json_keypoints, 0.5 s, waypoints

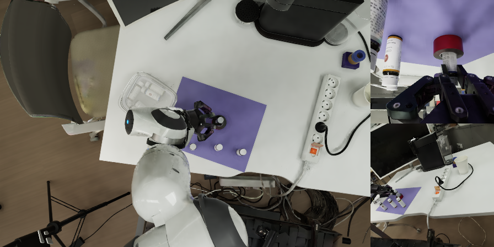R 464 115 62, 21 -74 -64, 96 26 0, 21. Camera 328 192 1159, 10 3 -99, 17 -99 -1
{"arm": {"points": [438.9, 204.6, 138.5, 443.8, 109.9, 62.2, 483.8, 120.8, 62.4]}}

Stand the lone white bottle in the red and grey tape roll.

{"arm": {"points": [439.5, 204.7, 138.5, 430.6, 106.1, 62.3, 497.8, 124.8, 62.2]}}
